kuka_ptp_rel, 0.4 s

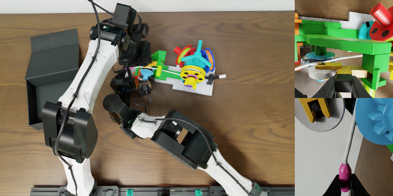R joints 57 141 81 52 63 86, 431 126 118, 99 -11 -6, -8 -19 -98, 10. L joints -17 116 107 -62 24 -14, 426 52 187, 17 -47 -87, -15 -88 45, 16. Camera 42 40 915, 33 2 -94, 0 -100 -2

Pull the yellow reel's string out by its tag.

R: GRIP(0.0)
L: PTP_REL {A1 0.33, A2 0.74, A3 -0.61, A4 2.36, A5 2.52, A6 -0.29}
L: GRIP(0.0)
